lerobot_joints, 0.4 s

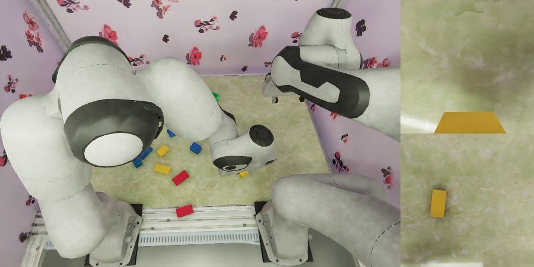R joints 0 -38 1 -158 -1 119 44, 327 -305 316, -2 -3 -100, 4 -100 3, 78. L joints -55 21 -14 -136 15 156 -51, 165 -172 87, 2 0 -100, 25 -97 1, 31. Camera -115 1 851, 51 -1 -86, -2 -100 0
{"right_j1.pos": 0.1, "right_j2.pos": -38.3, "right_j3.pos": 1.1, "right_j4.pos": -158.1, "right_j5.pos": -1.1, "right_j6.pos": 118.8, "right_j7.pos": 44.4, "right_grip.pos": 100, "left_j1.pos": -55.5, "left_j2.pos": 21.1, "left_j3.pos": -14.0, "left_j4.pos": -135.7, "left_j5.pos": 14.7, "left_j6.pos": 156.3, "left_j7.pos": -51.4, "left_grip.pos": 39}

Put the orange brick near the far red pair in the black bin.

{"right_j1.pos": 0.1, "right_j2.pos": -38.3, "right_j3.pos": 1.1, "right_j4.pos": -158.1, "right_j5.pos": -1.1, "right_j6.pos": 118.8, "right_j7.pos": 44.4, "right_grip.pos": 100, "left_j1.pos": -54.1, "left_j2.pos": 19.1, "left_j3.pos": -15.4, "left_j4.pos": -137.5, "left_j5.pos": 12.2, "left_j6.pos": 155.7, "left_j7.pos": -49.1, "left_grip.pos": 15}
